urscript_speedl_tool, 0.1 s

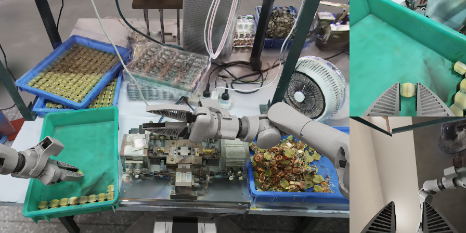R -77 560 508, -96 -26 -7, -25 96 -11, 52. L -360 874 537, 38 85 37, 71 -1 -70, 31. Camera 911, -2 74 68, 100 2 0

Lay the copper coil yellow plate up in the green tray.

speedl(in_tool([-0.002, 0.004, 0.000, 0.00, 0.00, 0.00]), a=5) # right
rq_move(145) # right
speedl(in_tool([-0.022, 0.003, 0.035, 0.00, 0.00, 0.00]), a=5) # left
rq_move(255) # left
